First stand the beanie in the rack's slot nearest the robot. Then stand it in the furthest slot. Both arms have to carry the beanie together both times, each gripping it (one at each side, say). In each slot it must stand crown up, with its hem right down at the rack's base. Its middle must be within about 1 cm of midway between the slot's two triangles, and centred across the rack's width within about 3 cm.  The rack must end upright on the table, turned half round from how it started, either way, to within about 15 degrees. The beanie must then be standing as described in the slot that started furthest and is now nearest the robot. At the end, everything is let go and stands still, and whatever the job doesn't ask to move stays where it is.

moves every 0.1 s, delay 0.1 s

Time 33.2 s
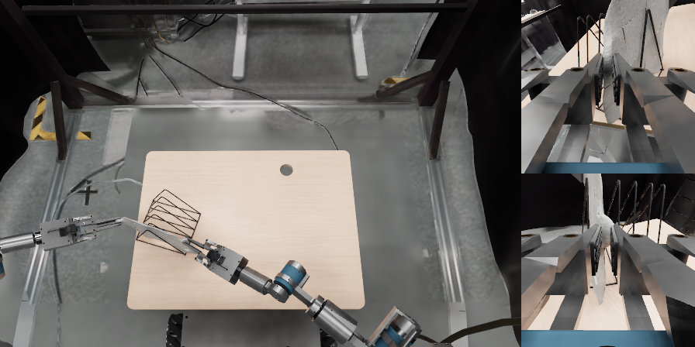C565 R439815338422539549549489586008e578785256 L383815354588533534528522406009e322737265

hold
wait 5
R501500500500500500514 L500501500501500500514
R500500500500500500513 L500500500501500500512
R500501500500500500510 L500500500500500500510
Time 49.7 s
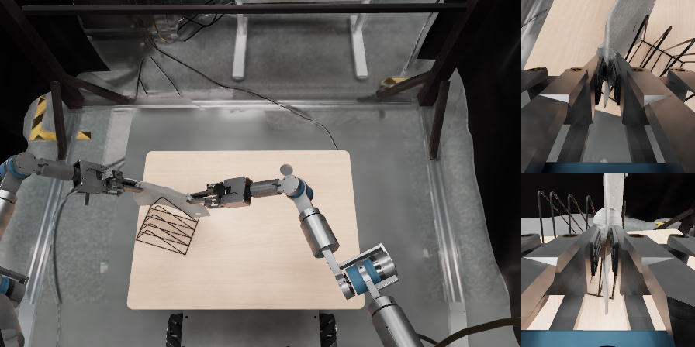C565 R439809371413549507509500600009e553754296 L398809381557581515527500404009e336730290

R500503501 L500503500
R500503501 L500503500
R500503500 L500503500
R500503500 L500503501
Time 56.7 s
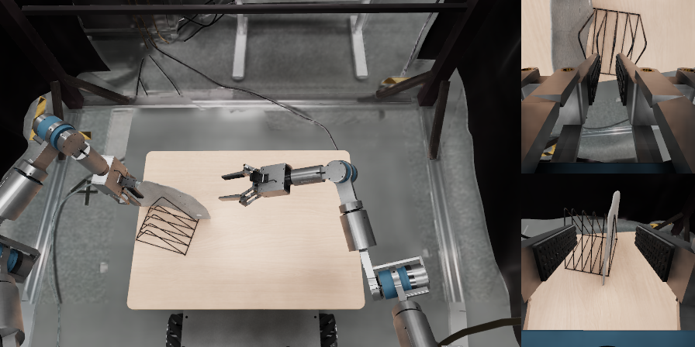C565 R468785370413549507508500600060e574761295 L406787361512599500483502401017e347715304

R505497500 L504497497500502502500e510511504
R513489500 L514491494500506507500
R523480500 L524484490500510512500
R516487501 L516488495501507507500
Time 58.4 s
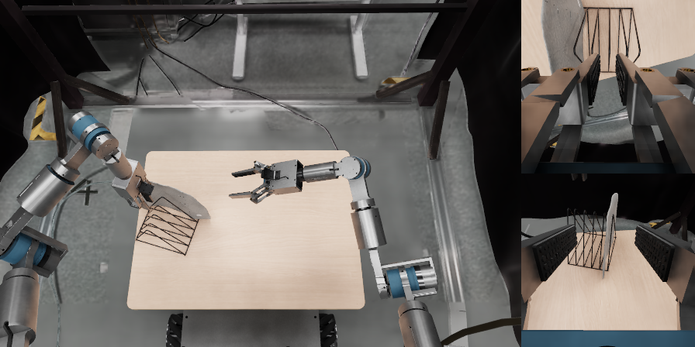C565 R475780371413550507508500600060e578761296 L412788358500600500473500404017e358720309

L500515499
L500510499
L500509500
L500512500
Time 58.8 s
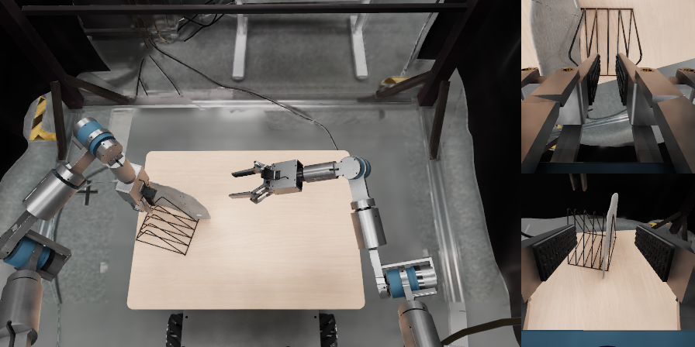C565 R475780371413550507508500600060e578761296 L413793358500600500473500404017e359724308

L500514500
L500514500
L500514499
L500514500
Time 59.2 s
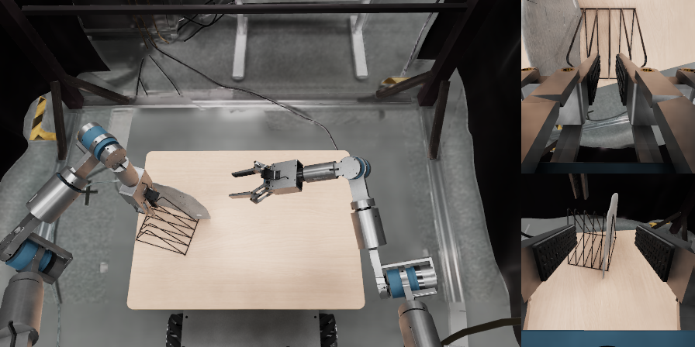C565 R475780371413550507508500600060e578761296 L414799358501600500472500404017e359727308

L500513500
L500510500
L500509500
L500509500
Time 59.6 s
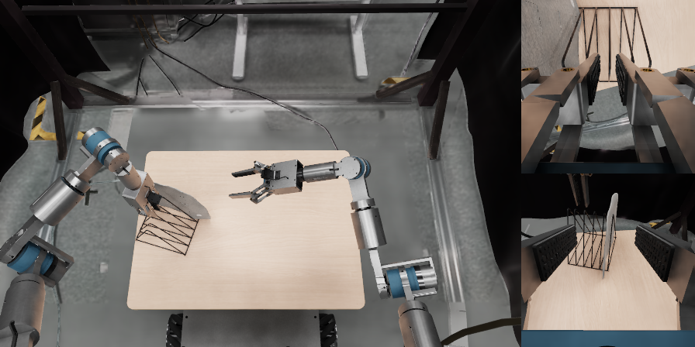C565 R475780371413550507508500600060e578761296 L414804358501600500472501404017e359729307

L500509500
L499508500
L499507500
L500507499
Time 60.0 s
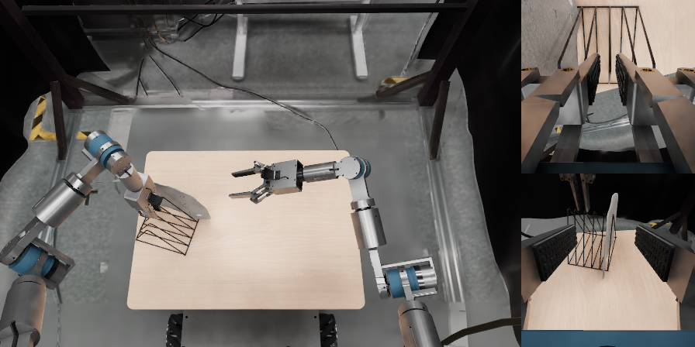C565 R475780371413550507508500600060e578761296 L414807358501600500472501404017e359730306

L500506500
L500505500
L500505500
L500505500
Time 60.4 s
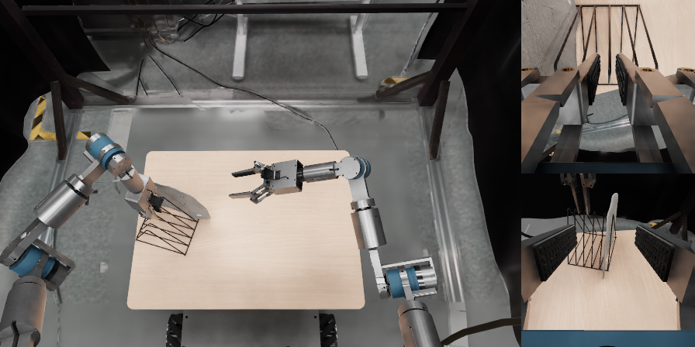C565 R475780371413550507508500600060e578761296 L414810358501600500472501404017e359732306

L500504500
L500503500
L500503500e503506499
L500503500e503506499
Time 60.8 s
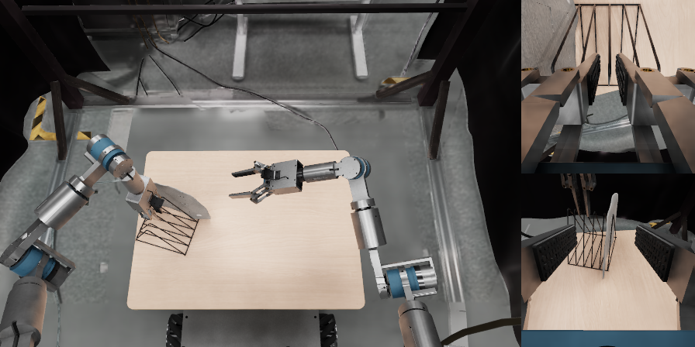C565 R475780371413550507508500600060e578761296 L413811358500600501472501404017e359732306

L500503499
L500502500
L499502500
L500503500
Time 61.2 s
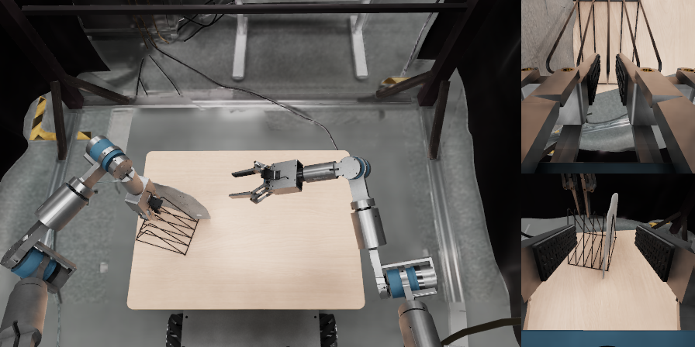C565 R475780371413550507508500600060e578761296 L413812358500600500473500404017e359734305

L500503500
L500502500
L500502500
L500502500
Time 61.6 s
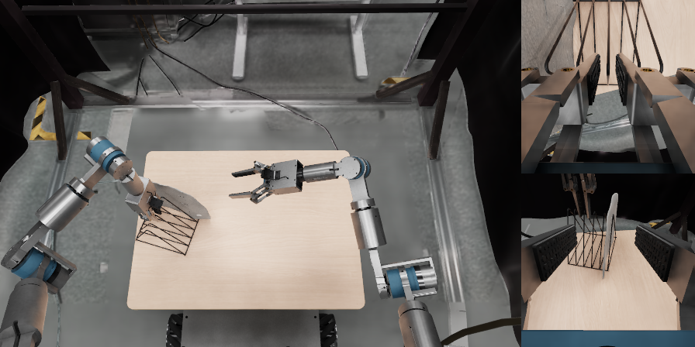C565 R475780371413550507508500600060e578761296 L413813358500600500473500404017e359734305

L500502500
L500503500
hold
hold
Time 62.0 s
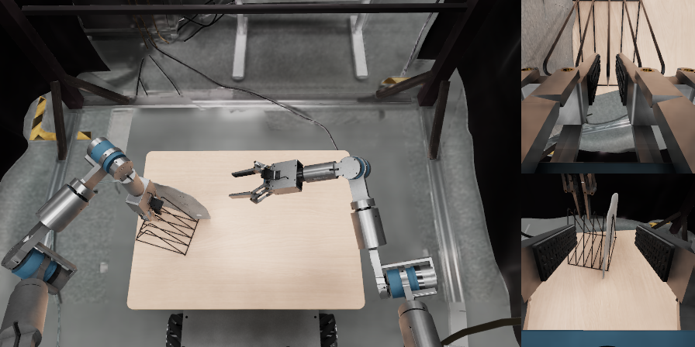C565 R475780371413550507508500600060e578761296 L413814358500600500473500404017e359735305

hold
hold
L500500501500501500484
L500500500500501500484
L500500500500500500494
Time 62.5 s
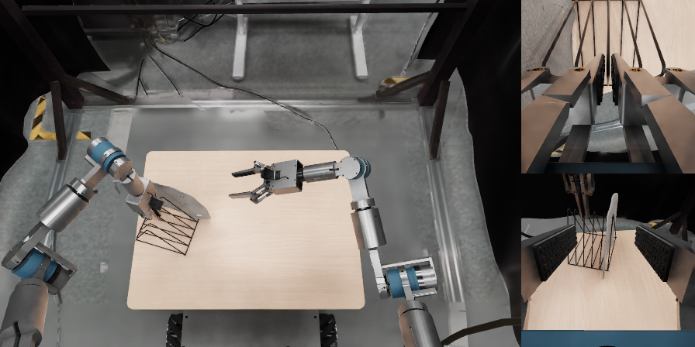C565 R475780371413550507508500600060e578761296 L413814358500600500472500404005e359735305

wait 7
L500496500
L500492500
L500494500
L501498500500502500497
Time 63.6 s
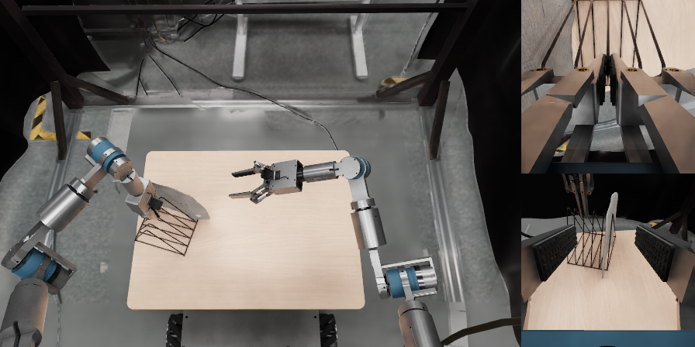C565 R475780371413550507508500600060e578761296 L412814358499600500472500404004e359734305

L503500500500505500497
L503500500500507500497
L503499500500509500497
L503499500500510500497
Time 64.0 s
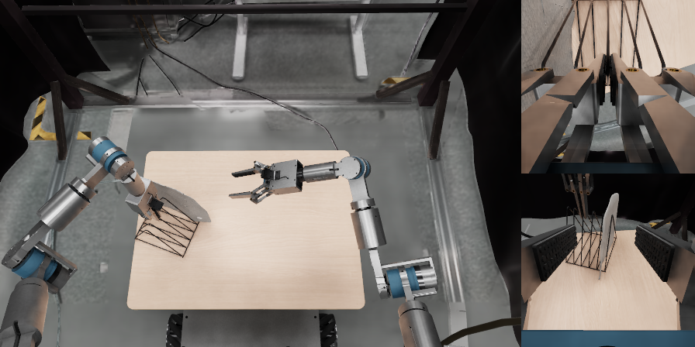C565 R475780371413550507508500600060e578761296 L413813357499600500464499407004e359734305

L502500500500507500497
L502500500500511500497
L502500500500516500497
L501500501500520500497
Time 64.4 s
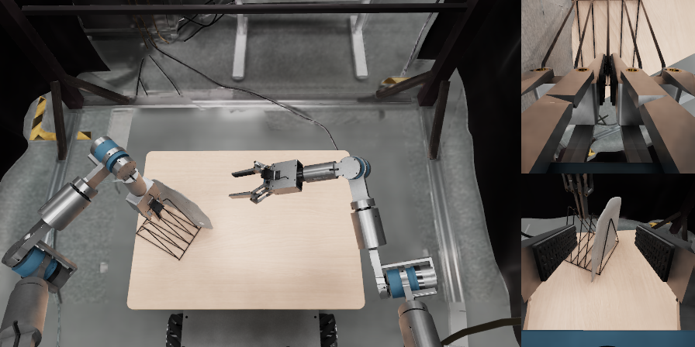C565 R475780371413550507508500600060e578761296 L414814357499600499448499415004e360733306

L500499501500524500497
L500499500500528500497
L500500500500531500497
L500500500500532500497
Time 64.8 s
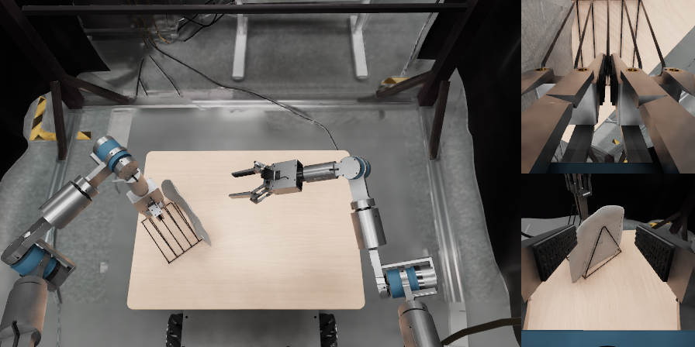C565 R475780371413550507508500600060e578761296 L416813357499600499414499449004e360731307

L500499500500534500497e501501500
L500499500500535500497e501502500
L500500500500534500497
L500500500500534500497
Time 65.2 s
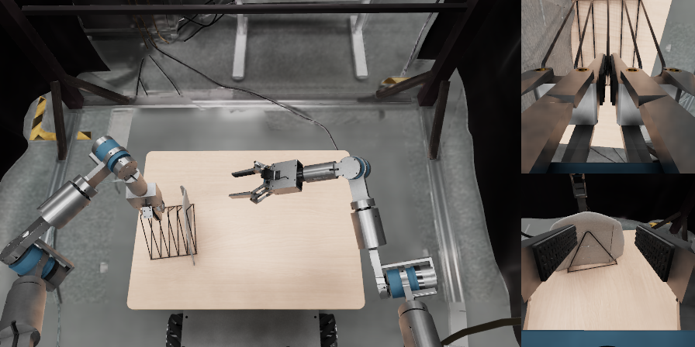C565 R475780371413550507508500600060e578761296 L415813358499600499400499494004e359730307

L500500501500534500497
L500499501500534500497
L500499500500535500497e501504499
L500500500500535500497e502506499
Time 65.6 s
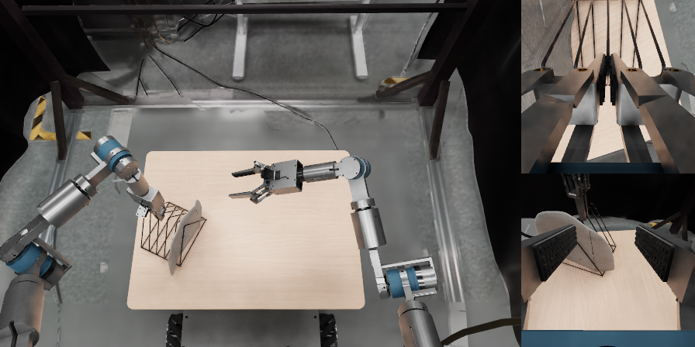C565 R475780371413550507508500600060e578761296 L416813358499600500412500548004e359729307

L500501500500534500497
L500500500500534500497
L500499500500534500497
L500499500499533500497e502504499
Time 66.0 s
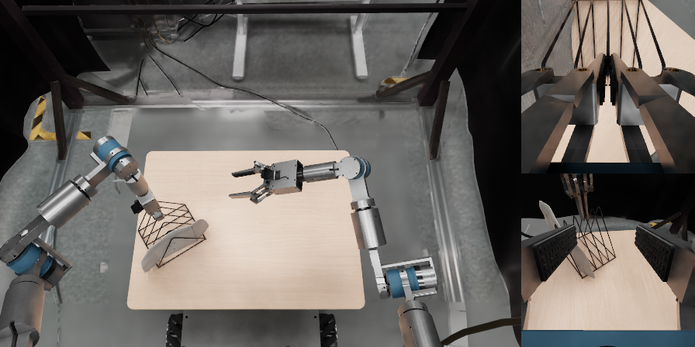C565 R475780371413550507508500600060e578761296 L416813357499600500451500587004e359729307

L500499500500532500497e503506499
L499500500500528500497
L500500500500525500497
L500500500500520500497
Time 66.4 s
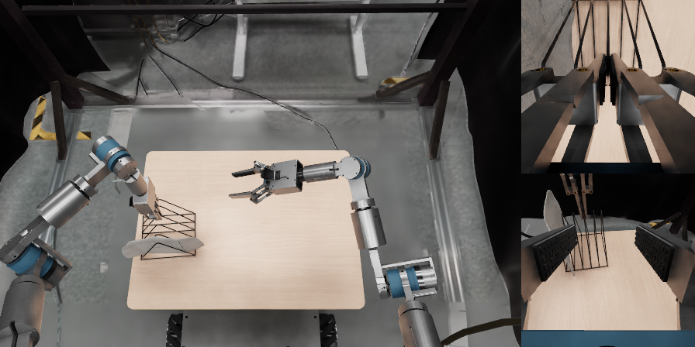C565 R475780371413550507508500600060e578761296 L415813358499600500502500600004e359730307

L500500500500517500497e502507498
L500499501500514500497e503509498
L500501500500511500497
L500500500500507500497
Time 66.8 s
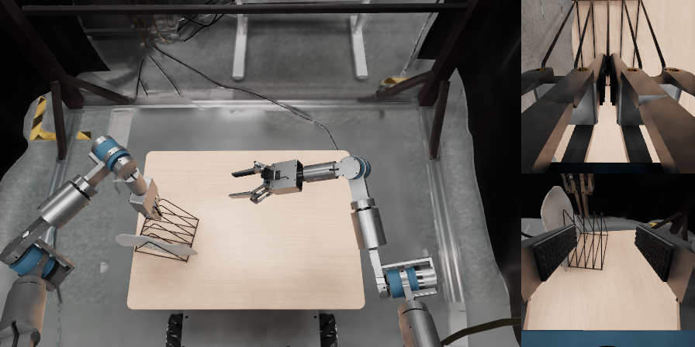C565 R475780371413550507508500600060e578761296 L415813358499600500522500598004e359731307

L499500500500504500497
L500501500
Le504510498
L500502500e505511497
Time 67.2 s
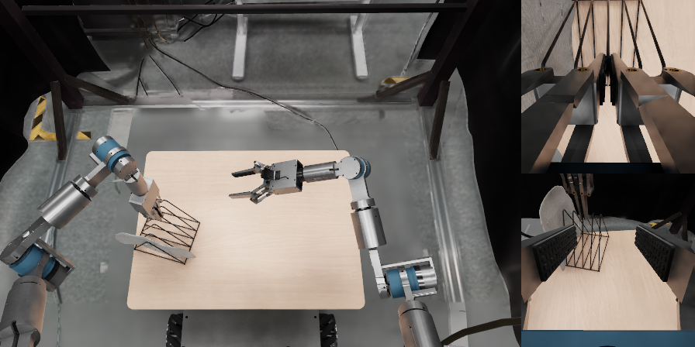C565 R475780371413550507508500600060e578761296 L415813358499600500527500596004e360731306

L501503499
L500502500
L500502500
L500502500
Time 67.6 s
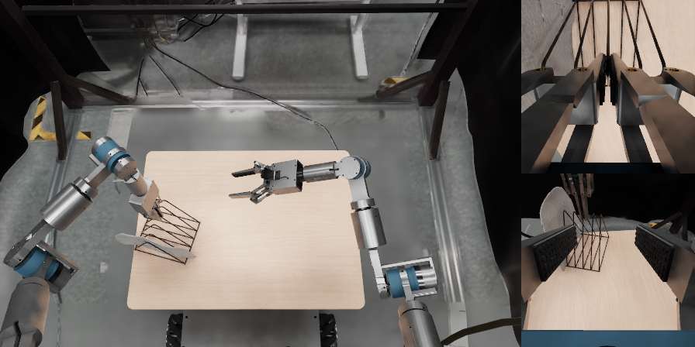C565 R475780371413550507508500600060e578761296 L415814358499600500527500596004e360734306

L500502500
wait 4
L500500500500500500514
L500500500500500500514
L500500500500500500512
hold
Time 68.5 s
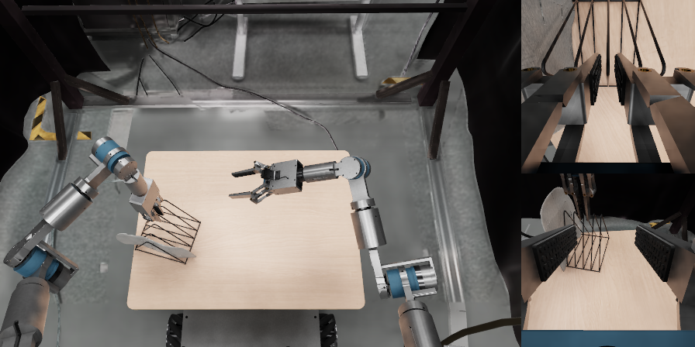C565 R475780371413550507508500600060e578761296 L415814358499600500527500596016e360734306

hold
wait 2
L500490500
L500480500
L500466501
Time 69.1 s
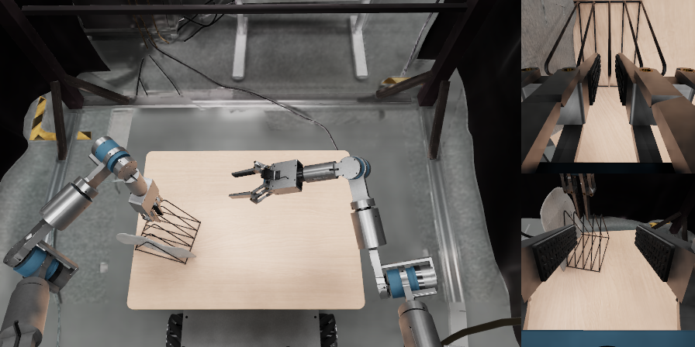C565 R475780371413550507508500600060e578761296 L415811358499600500527500596016e360732307

L500456501
L500456501
L500459500
L500467501
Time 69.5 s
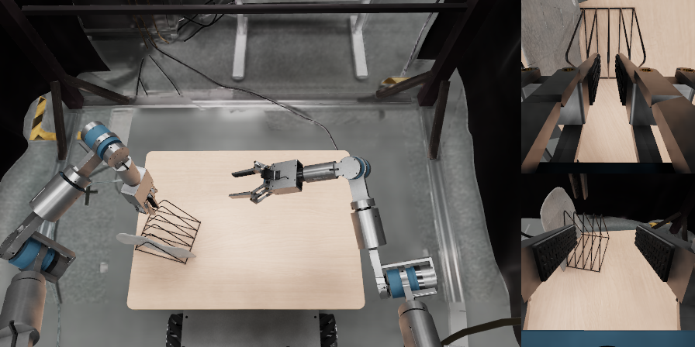C565 R475780371413550507508500600060e578761296 L415793358499600500527500596016e361724309

L501474500
L500487500
L500497500
hold
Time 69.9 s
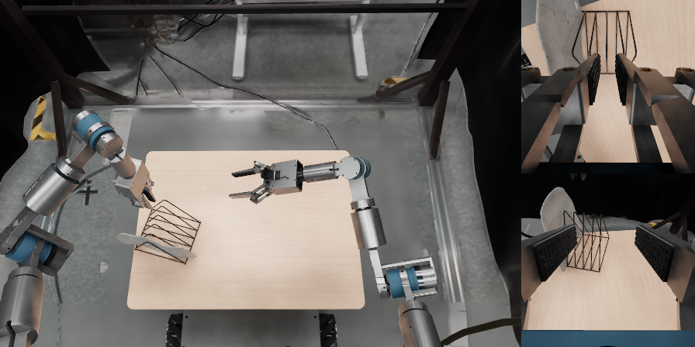C565 R475780371413550507508500600060e578761296 L415786358499600501527499596016e361720311

hold
hold
hold
hold
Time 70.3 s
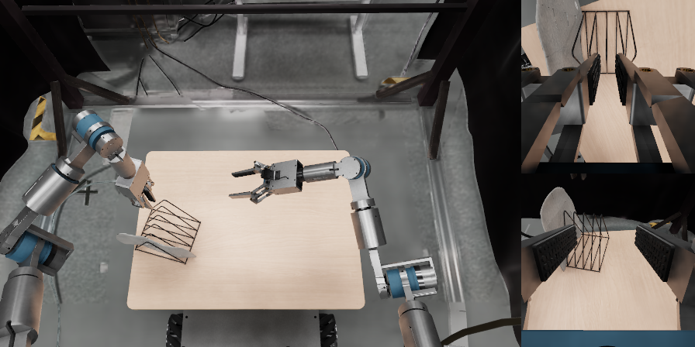C565 R475780371413550507508500600060e578761296 L415786358499600501527499596016e361720311

hold
hold
hold
hold
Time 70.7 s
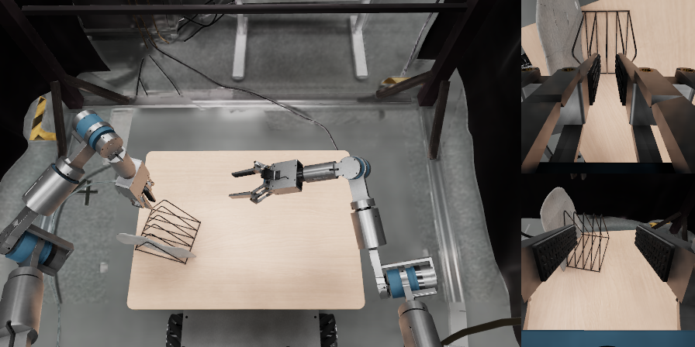C565 R475780371413550507508500600060e578761296 L415786358499600501527499596016e361720311

hold
hold
hold
hold
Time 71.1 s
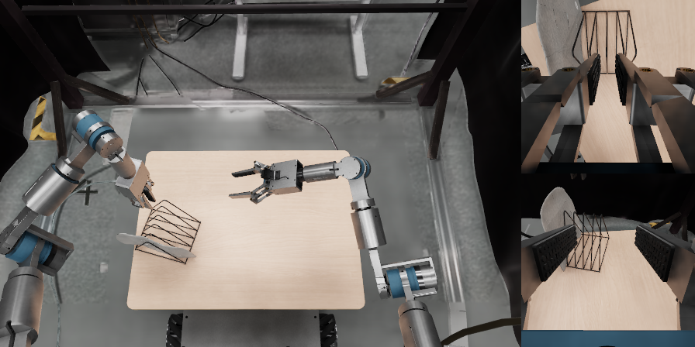C565 R475780371413550507508500600060e578761296 L415786358499600501527499596016e361720311

done
